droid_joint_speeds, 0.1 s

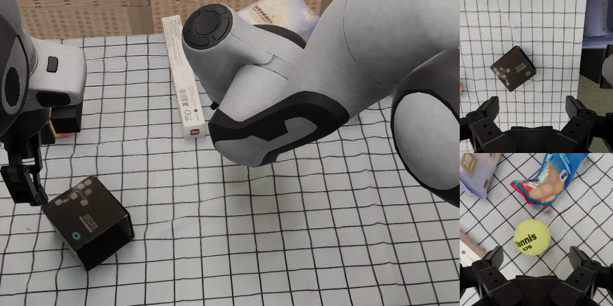R joints 11 22 15 -122 -42 144 53, 558 -27 105, 26 -22 -94, -64 -77 0, 85. L joints 1 -40 0 -153 0 113 44, 336 258 307, 0 1 -100, -100 -4 0, 85. Camera -70 37 914, 57 -2 -82, -4 -100 0

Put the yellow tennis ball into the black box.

[0.02, 0.00, -0.01, 0.00, 0.01, 0.00, 0.00, 0.00, 0.00, 0.00, 0.00, 0.00, 0.00, 0.00, 0.00, 0.00]
